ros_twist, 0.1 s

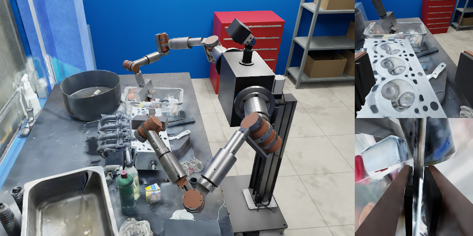R 444 -425 52, -22 -14 -97, 58 78 -24, 8. L 413 150 319, -21 -92 -34, -98 22 1, 64. Camera 426 1314 1107, -8 -82 -56, -99 10 0

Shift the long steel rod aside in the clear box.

right_twist: {linear: {x: 0.000, y: 0.000, z: 0.000}, angular: {x: 0.00, y: 0.00, z: 0.00}}
right_gripper: {position: 0.000}
left_twist: {linear: {x: 0.039, y: -0.184, z: 0.008}, angular: {x: 0.07, y: -0.04, z: -0.02}}
left_gripper: {position: 0.064}
